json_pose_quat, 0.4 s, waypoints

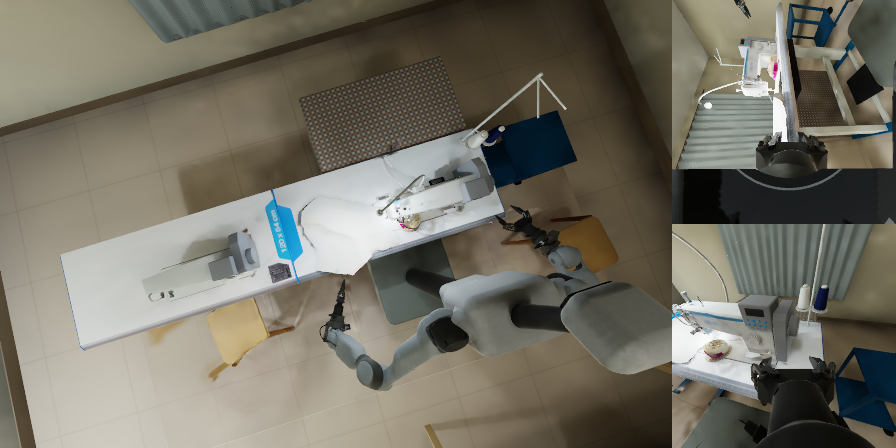R 296 -335 192, 79 21 -58, 25 -97 0, 89. L 179 500 10, 86 -48 -17, -15 8 -99, 37. Camera 373 484 1447, 8 -2 -100, -30 -96 0
{"right": {"position": [0.296, -0.335, 0.192], "rotation": [0.058, -0.881, -0.113, -0.455], "gripper": 0.089}, "left": {"position": [0.179, 0.500, 0.010], "rotation": [0.326, -0.388, 0.659, -0.555], "gripper": 0.037}}

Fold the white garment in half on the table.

{"left": {"position": [0.229, 0.460, 0.013], "rotation": [0.324, -0.385, 0.663, -0.554], "gripper": 0.035}}
